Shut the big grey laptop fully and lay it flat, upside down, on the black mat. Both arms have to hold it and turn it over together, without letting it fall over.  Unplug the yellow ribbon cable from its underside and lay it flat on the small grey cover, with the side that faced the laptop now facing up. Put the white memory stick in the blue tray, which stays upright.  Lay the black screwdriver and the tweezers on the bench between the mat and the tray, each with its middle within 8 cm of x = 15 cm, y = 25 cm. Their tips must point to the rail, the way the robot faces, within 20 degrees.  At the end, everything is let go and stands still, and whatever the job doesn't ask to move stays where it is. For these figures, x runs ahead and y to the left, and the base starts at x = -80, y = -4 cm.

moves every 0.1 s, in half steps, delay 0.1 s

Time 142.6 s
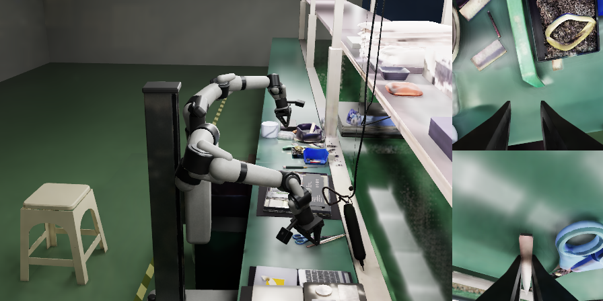C520 R572707594541591506459513590009e478628584 L575678821525596493471501404028e493619773

R484438508
R476414520502502498492
R485432544504504496492
R495464560504506498492
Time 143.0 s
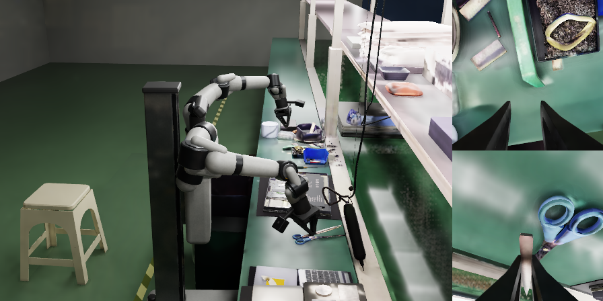C520 R569696598541591507461511591009e475626585 L575678821525596493471501404028e493619773

R499484572504506500492
R501488550
R503488548502500498492
R501492558502504500492
